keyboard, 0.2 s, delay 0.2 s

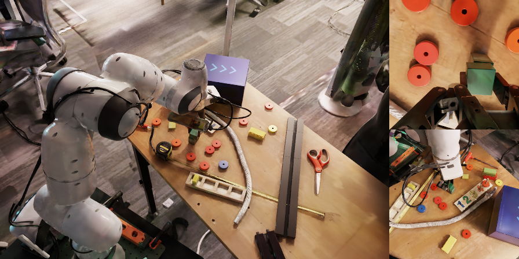R -1 1076 861, 0 100 -1, -92 0 40, 32. Camera 1135, 0 78 63, 100 0 0

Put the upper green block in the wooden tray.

> d4 r19 s8 x32
